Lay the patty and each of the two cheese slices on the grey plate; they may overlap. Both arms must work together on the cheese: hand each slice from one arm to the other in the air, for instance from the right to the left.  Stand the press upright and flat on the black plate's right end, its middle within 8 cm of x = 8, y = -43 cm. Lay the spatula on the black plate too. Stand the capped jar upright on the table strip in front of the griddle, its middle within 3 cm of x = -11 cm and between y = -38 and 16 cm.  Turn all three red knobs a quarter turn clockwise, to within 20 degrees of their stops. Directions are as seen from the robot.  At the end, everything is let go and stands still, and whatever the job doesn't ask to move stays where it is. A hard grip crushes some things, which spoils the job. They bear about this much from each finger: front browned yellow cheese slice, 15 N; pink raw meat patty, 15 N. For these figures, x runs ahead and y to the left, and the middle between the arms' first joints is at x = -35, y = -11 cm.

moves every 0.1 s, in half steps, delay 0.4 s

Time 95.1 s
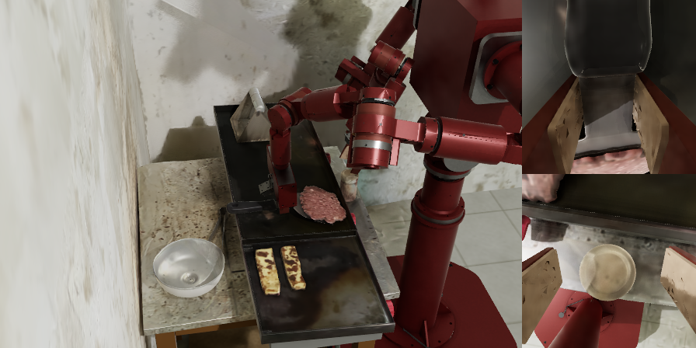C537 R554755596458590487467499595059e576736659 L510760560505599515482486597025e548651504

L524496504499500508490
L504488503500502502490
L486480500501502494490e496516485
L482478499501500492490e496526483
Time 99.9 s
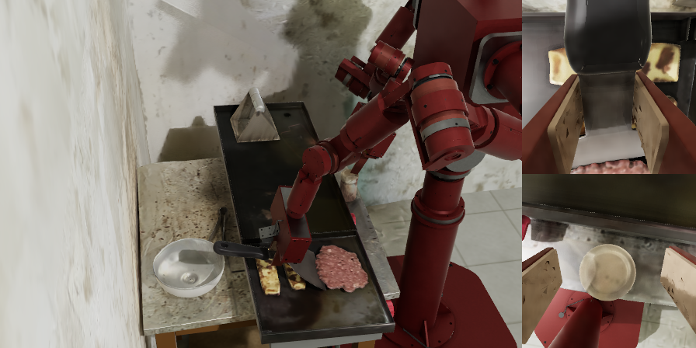C537 R554755596458590487467499595059e576736659 L503745501475596511486485598025e561622468

L494488499
L498476500
L498470502
L496470499
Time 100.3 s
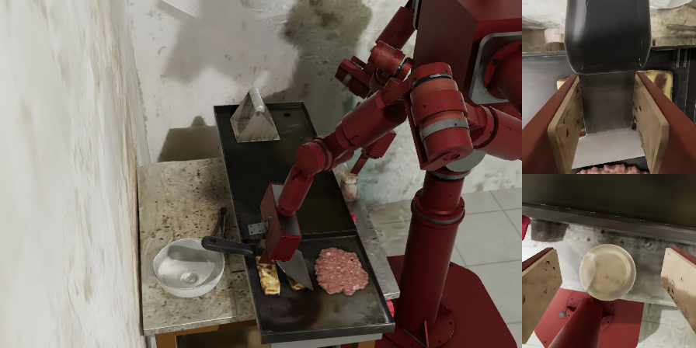C537 R554755596458590487467499595059e576736659 L497743500471595510486485598025e561621468

L496472499
L498472500
L498470500
L496476499
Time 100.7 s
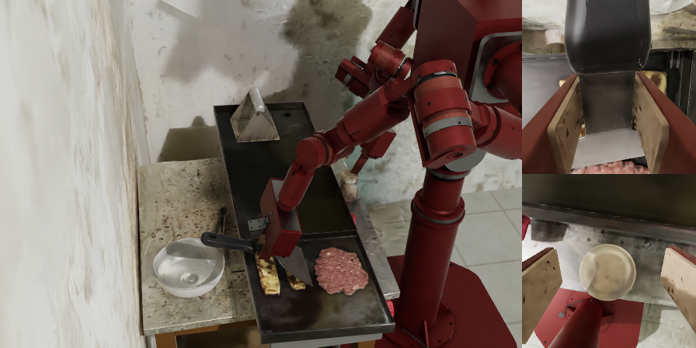C537 R554755596458590487467499595059e576736659 L497739500471595510487485598025e562620467

L498488500
hold
hold
hold
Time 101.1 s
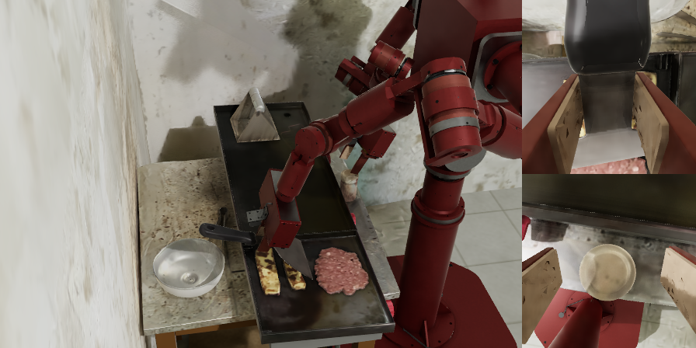C537 R554755596458590487467499595059e576736659 L496733500470595510487485598025e565618465

hold
L499502504500498498490e495504503
L495508519503492496490e489506517
L492514539505484495490e478510535
L495522560505476493490e472514552
L498528581507472491490e468520566
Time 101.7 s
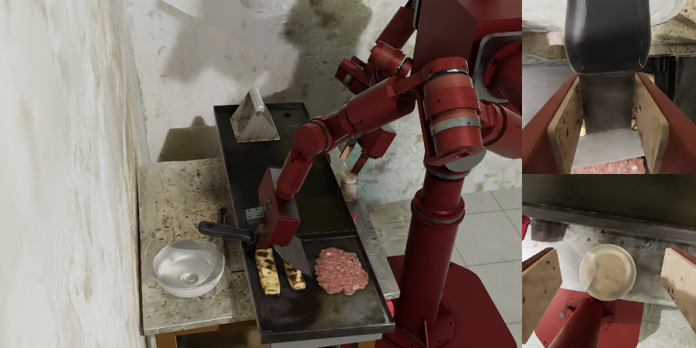C537 R554755596458590487467499595059e576736659 L496732500470595510486485598025e565617466

L501534599510468487490e466526578
L509540615512464486490e467532586
L521544629512464486490e470536591
L530544636513466484490e476540593
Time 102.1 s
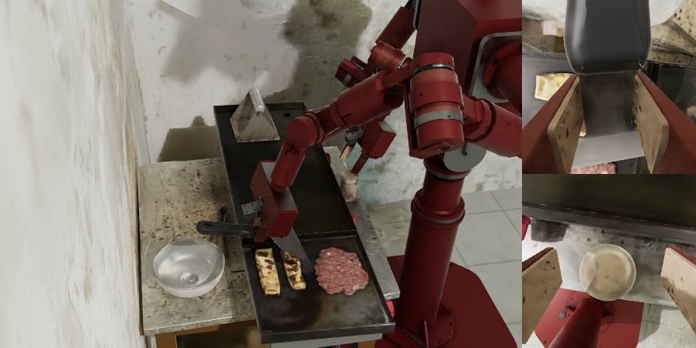C537 R554755596458590487467499595059e576736659 L494734510473596510471482594025e561620474

L540544638513466482490e482542590
L548542633513468482490e489540583
L552538621511472483490e495536574
L549532601508478485490e499532562
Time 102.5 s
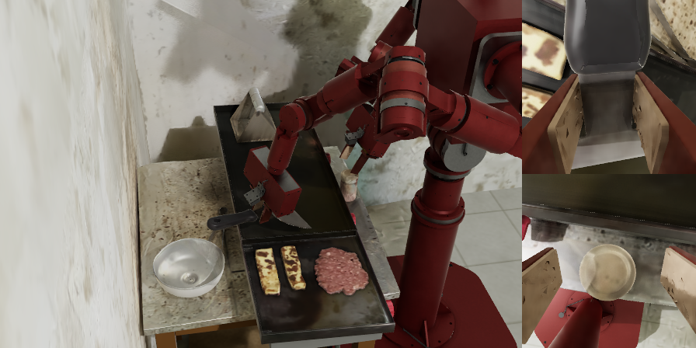C537 R554755596458590487467499595059e576736659 L496742534479597512445478580025e554626491

L541522575508484487490e501524547
L526512544505490493490e502514527
L509506518e500506510
L503502505
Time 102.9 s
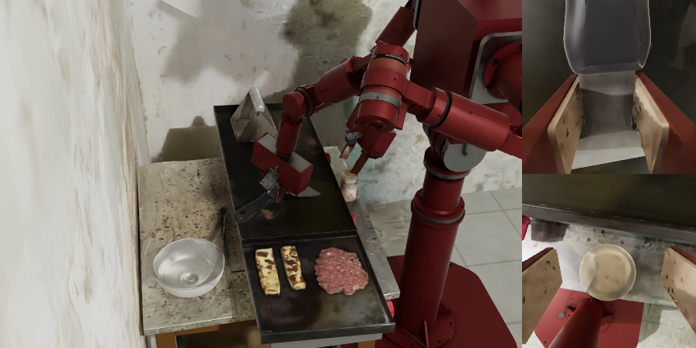C537 R554755596458590487467499595059e576736659 L506750560488598517425480563025e552634507

hold
hold
hold
L500512500
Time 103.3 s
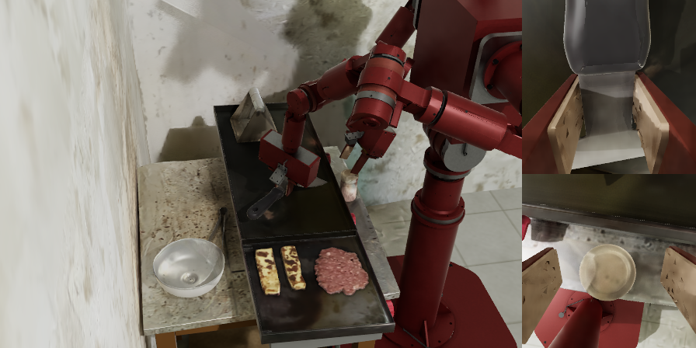C537 R554755596458590487467499595059e576736659 L510753568492598519420482558025e552637513

L500524500
L502530500
L500530500
L500522500e493526493
L502510500500500500514e496518489
L500504500500500500514
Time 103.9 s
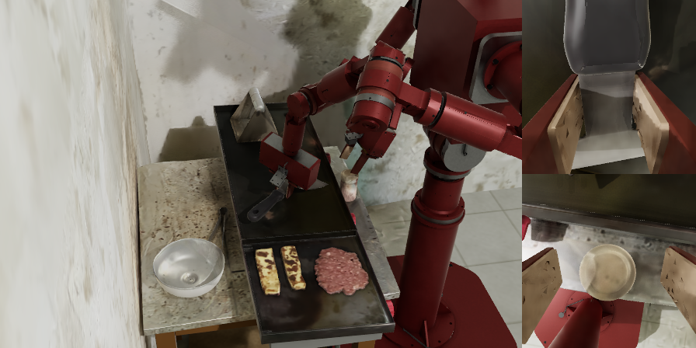C537 R554755596458590487467499595059e576736659 L511756569492598519420482558025e551638513

L500502500500500500508
hold
hold
hold
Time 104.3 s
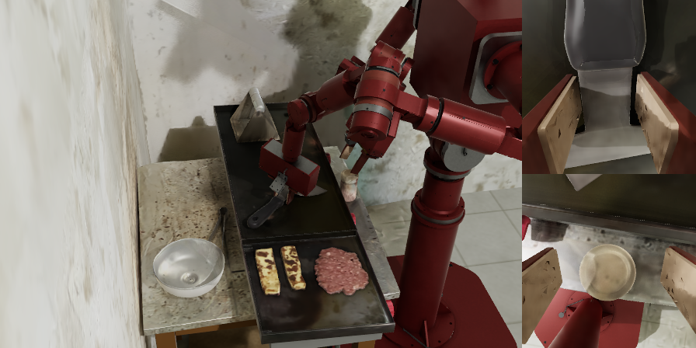C537 R554755596458590487467499595059e576736659 L510760569492598519420482558030e550642513

L500488500500500500514
L500476498500500500514
L500472498500500500505
L500470498
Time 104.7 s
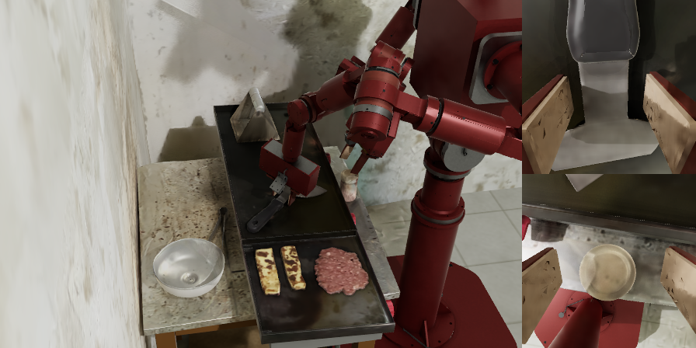C537 R554755596458590487467499595059e576736659 L510760569492598519420482558040e550642513

L500470498
L500472498e499490480
L500472498e499492480
L501472496
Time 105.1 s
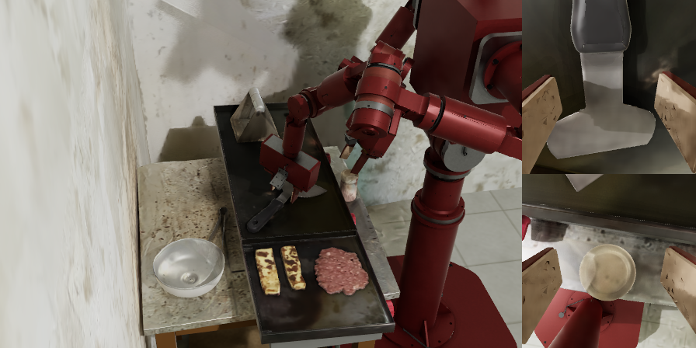C537 R554755596458590487467499595059e576736659 L511756569492598519420482558054e551640511

L500482498
L500494500
hold
hold
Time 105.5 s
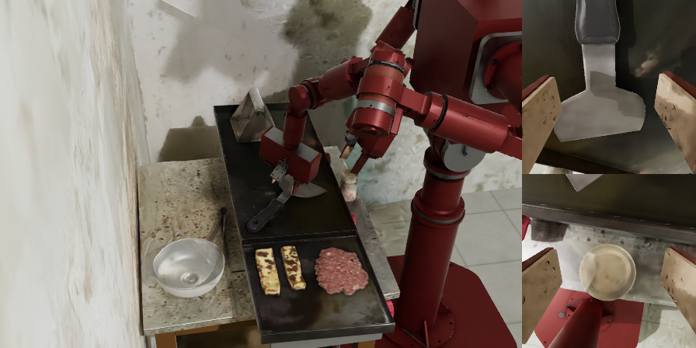C537 R554755596458590487467499595059e576736659 L511750568492598519420482558054e551637508

hold
L500502498502502500500e498504490
L507510493508506499500e494514463
L516516488518510501500e489526426
L526520486530514503500e490540391
L534514489538518506500e500554368
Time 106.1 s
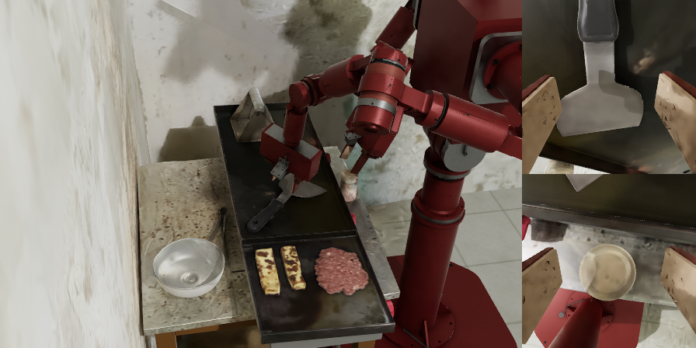C537 R554755596458590487467499595059e576736659 L511748568492598519421482558054e551636506

L543500494543518509500e512566356
L551482498549516512500e529572353
L553464498550514516500e544570359
L551450498548510517500e556566375
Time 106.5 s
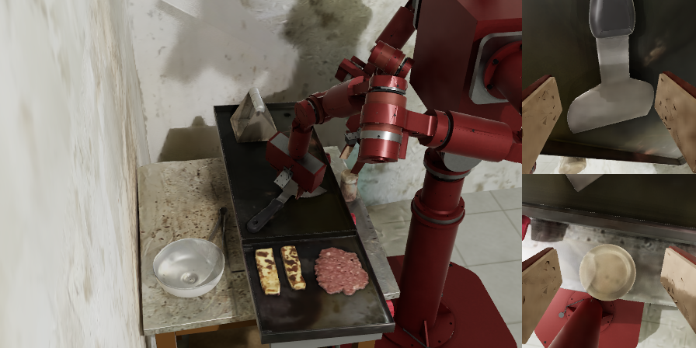C537 R554755596458590487467499595059e576736659 L515751566493593535426471561054e550642490

L545444495540508518500e556556395
L535448493530504515500e550540423
L521466495519502509500e533524454
L507488497507500505500e513510482
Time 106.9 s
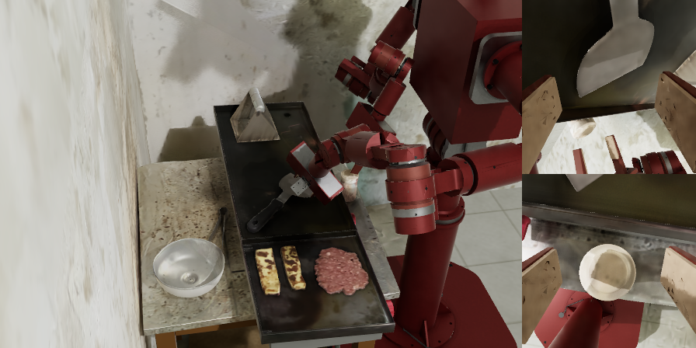C537 R554755596458590487467499595059e576736659 L525745566490574566438444554054e556655462

hold
hold
hold
hold
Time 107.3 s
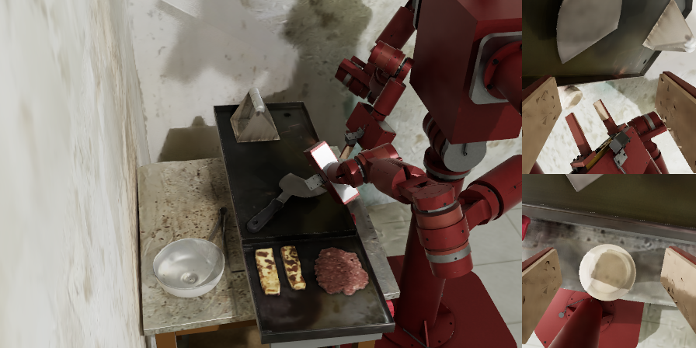C537 R554755596458590487467499595059e576736659 L531737565486560579445429544054e565662448

L502498502502502500500e500502500
L507500507506502503500e505514497
L516502515512502504500e509530493
L523504520517506509500e516546490
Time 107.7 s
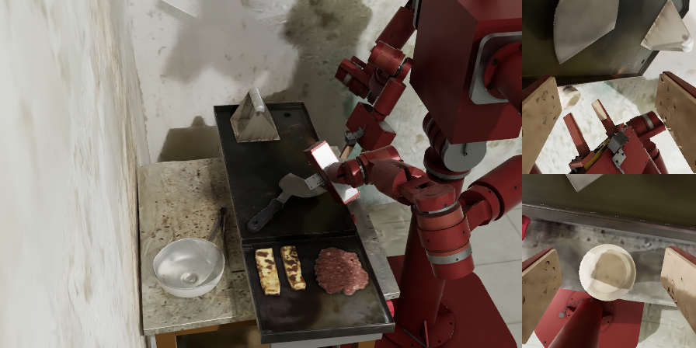C537 R554755596458590487467499595059e576736659 L531737565486559579445429544054e565663447

L527506522521506511500e522562487
L529504523524504514500e533574485
L531502519528502518500e541582482
L532502513528496518500e551586482
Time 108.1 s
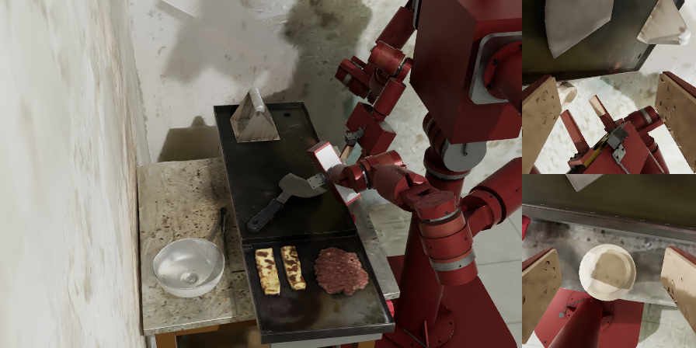C537 R554755596458590487467499595059e576736659 L534737568486554583448425541054e567668446

L531504507527492520500e563588483
L529504496527488524500e573586483
L529506484524482528500e586582483
L527508472520476529500e595576484
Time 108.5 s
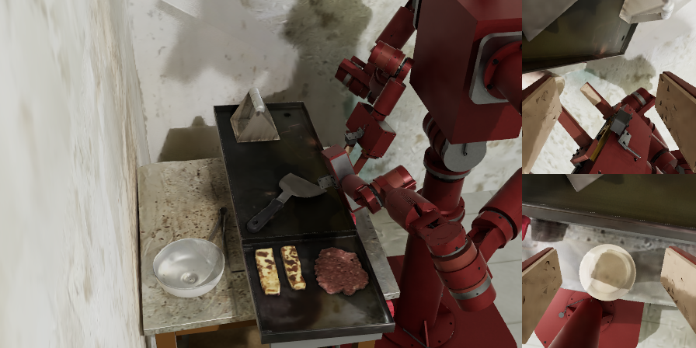C537 R554755596458590487467499595059e576736659 L540737572483536592460412527054e574683443

L526514460514470526500e604568483
L526518447506466525500e612556485
L528524435500462524500e613544487
L531528428494460523500e615532487
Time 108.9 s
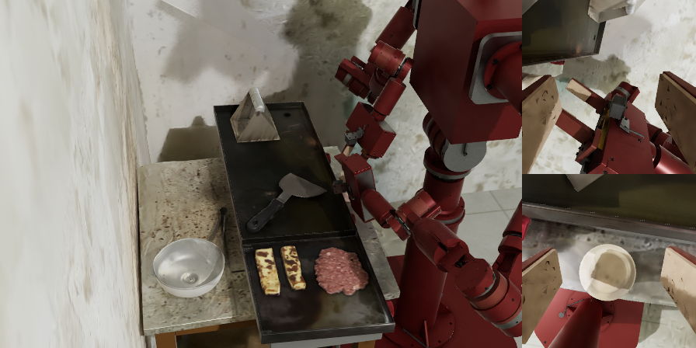C537 R554755596458590487467499595059e576736659 L545737572471516594475404509054e587698440

L536530423486462522500e613520489
L539532417481462519500e609506488
L544532414477462517500e602496491
L545530416476466512500e594488492
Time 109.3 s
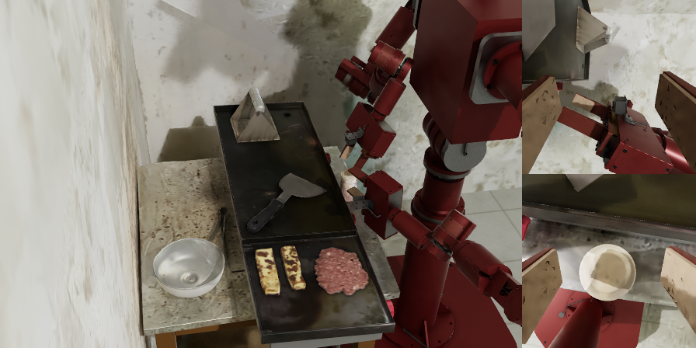C537 R554755596458590487467499595059e576736659 L551739561448501585495400499054e610710437

L547528420472470510500e584482493
L546526424471472508500e574478493
L543522432473476506500e561478495
L539518443475480504500e551478496
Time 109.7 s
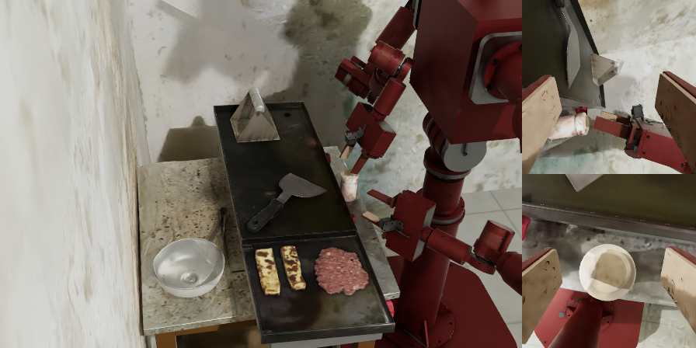C537 R554755596458590487467499595059e576736659 L560744543424500565512402514054e634712434

L534516453479484503500e539480496
L524512465484488500500e527484496
L514510478488494498500e517490496
L506508489494498499500e506496499
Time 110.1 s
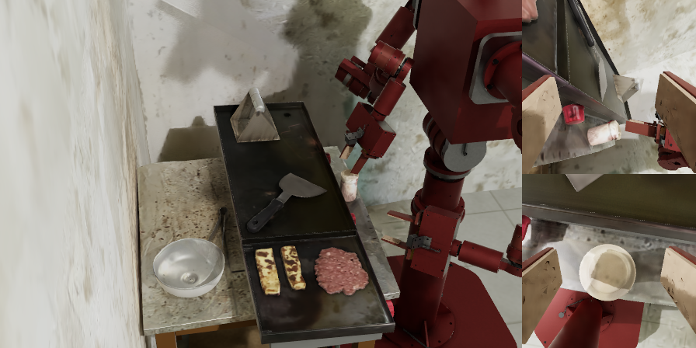C537 R554755596458590487467499595059e576736659 L569748528413505550514407534054e648708433

L501508494
L498506498
L499506496
L501506496
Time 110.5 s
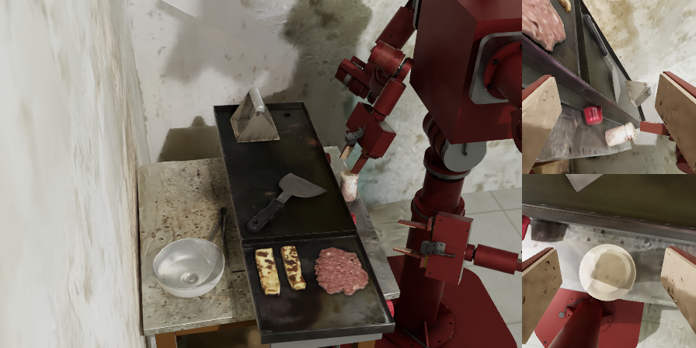C537 R554755596458590487467499595059e576736659 L573748523410507544513410542054e654705432

L501508496
L498504498
hold
hold
hold
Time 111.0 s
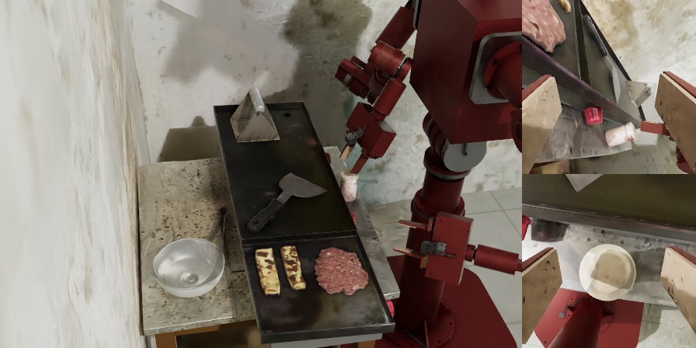C537 R554755596458590487467499595059e576736659 L573749522410508544513411543054e654705432

hold
L497506491498494500500e501506504
L490522472496482499500e502516512
L486542449490470500500e502530525
L487556429484458500500e505540535
L496564419480452497500e506544541
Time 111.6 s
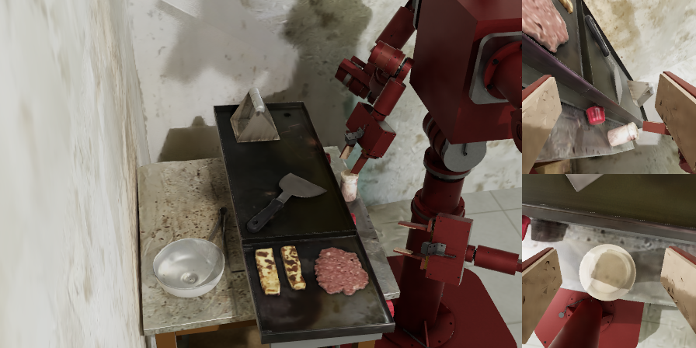C537 R554755596458590487467499595059e576736659 L573749522410508543513411544054e654706433

L509566416479452493500e506542543
L520560424477456490500e504538541
L523548441481464493500e503530535
L518528464488478496500e503520523
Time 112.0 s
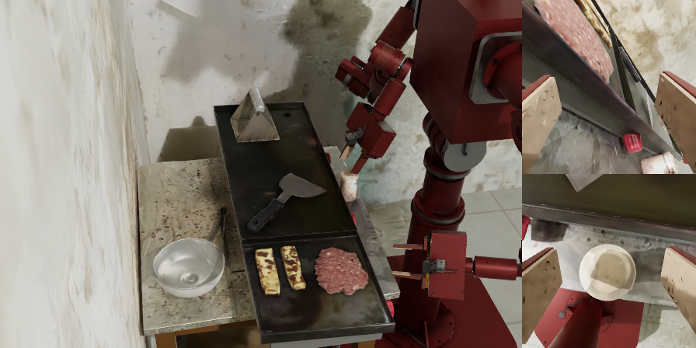C537 R554755596458590487467499595059e576736659 L570759509402511518500416554054e655711438

L508510487496492497500e501506508
hold
hold
hold
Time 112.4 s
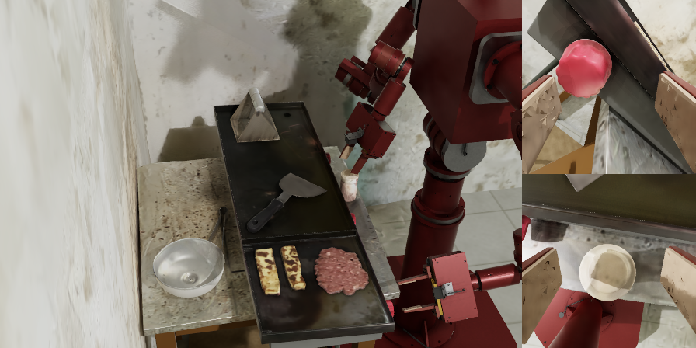C537 R554755596458590487467499595059e576736659 L573770494402516487479425563054e655719445

hold
L488504498
L479508495
L475510492
L475510492
L473508492
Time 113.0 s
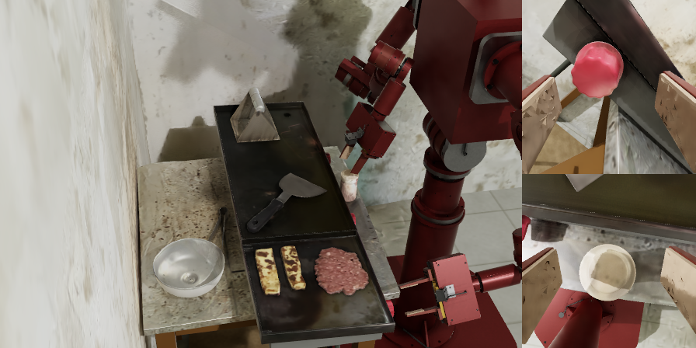C537 R554755596458590487467499595059e576736659 L574771493403517485477426564054e655719446

L473508492
L481506493
L490504497500500500493
L498502500500500500493
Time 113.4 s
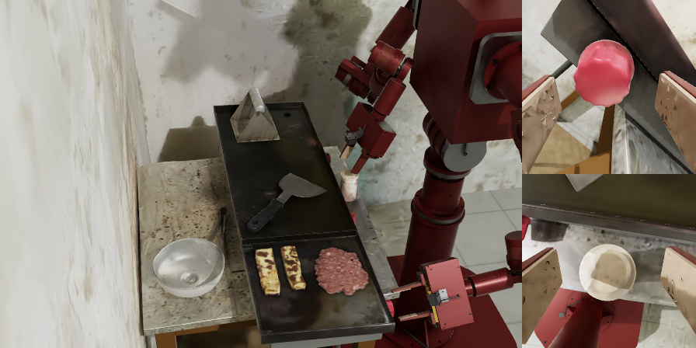C537 R554755596458590487467499595059e576736659 L570773492403518485477427564054e653720446

L500500500500500500485
L500500500500500500485
L500500500500500500485
L500500500500500500485
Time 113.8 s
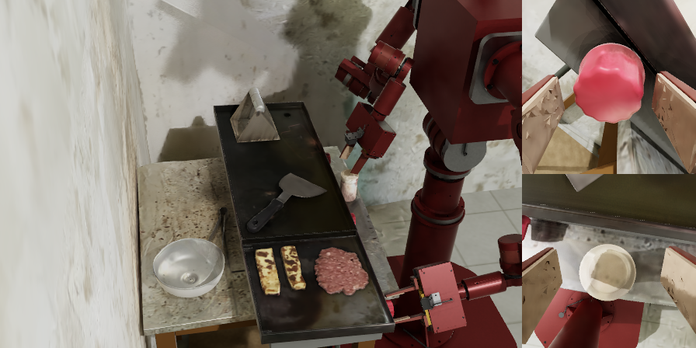C537 R554755596458590487467499595059e576736659 L566774491403518485477427564050e651720445

L500500500500500500493
L500500500500500500493
L500500500455508493493
L500500500411516486490
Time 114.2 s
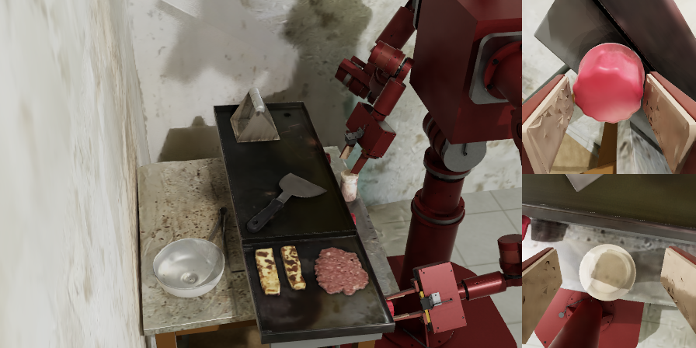C537 R554755596458590487467499595059e576736659 L566774491403518485477427564040e651720445

L498500500401518485490
L498500500399518483490
L500498500401518485490
L500498502405518486490
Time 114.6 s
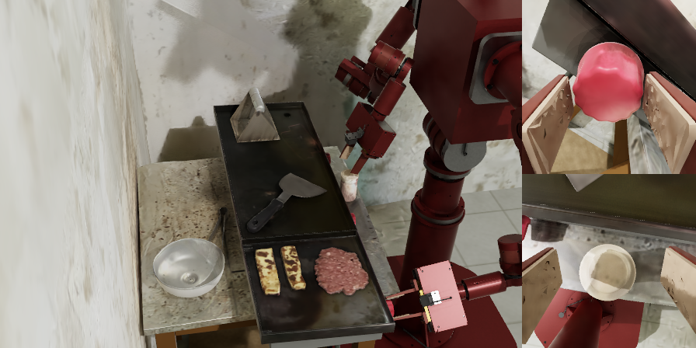C537 R554755596458590487467499595059e576736659 L566774491403518485478445580039e651720445

L498500502419514488490
L498500500433512490490
L498500500445510492490
L498500502455508493490
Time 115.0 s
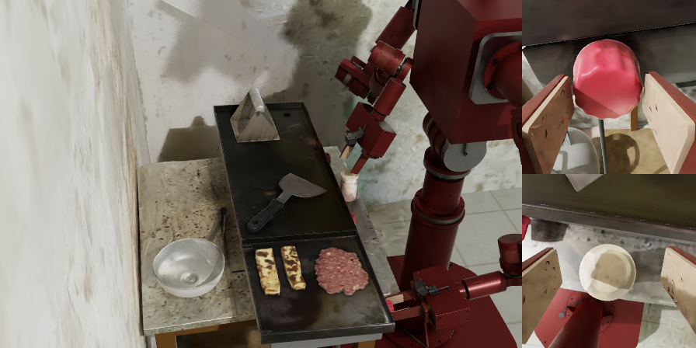C537 R554755596458590487467499595059e576736659 L567774491403518485488519597039e650721445

L500500502470506495490
L500500500480504497490
L498500500490502498514
L498500500494502499511
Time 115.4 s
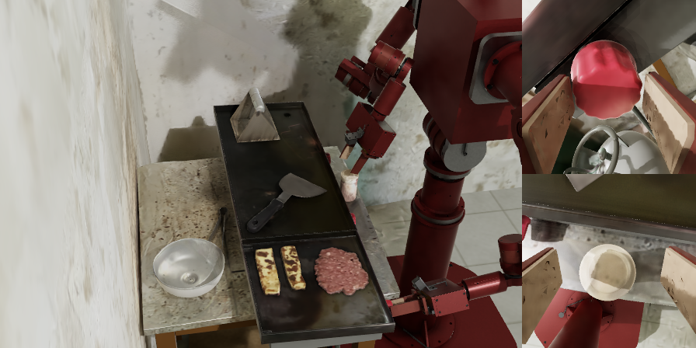C537 R554755596458590487467499595059e576736659 L567774491403518484499563577039e649721445

hold
hold
hold
hold
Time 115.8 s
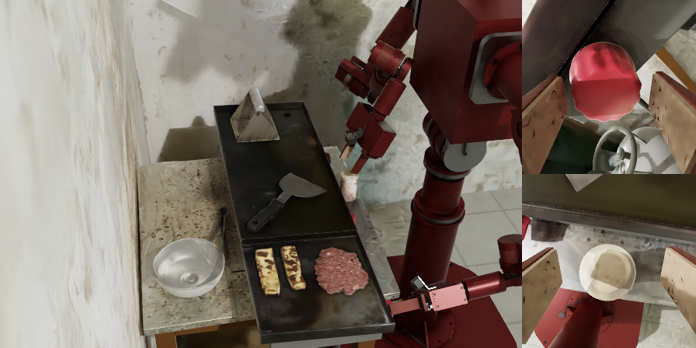C537 R554755596458590487467499595059e576736659 L566774491403518485502573569049e649721445

L512496502
L523494506
L526492504
L524494504
L518496503
L514488502
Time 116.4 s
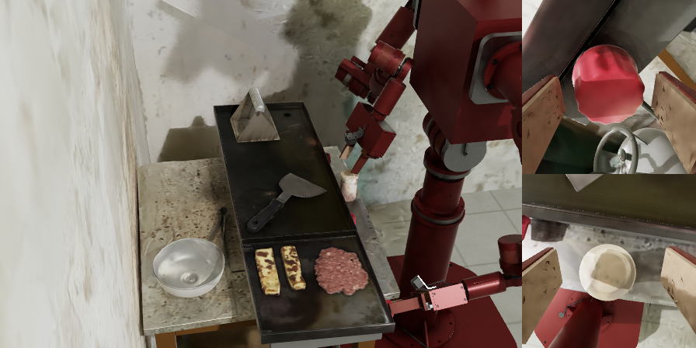C537 R554755596458590487467499595059e576736659 L567774491403517485502573568050e649720445

L514478502
L514476502
L514476502
L514476500e525486496
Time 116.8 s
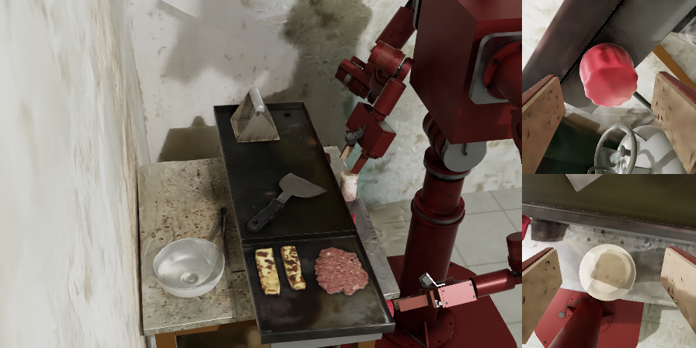C537 R554755596458590487467499595059e576736659 L571772492403517485502573568050e652720445

L514476500e527486496
L516476502
L508486501
hold
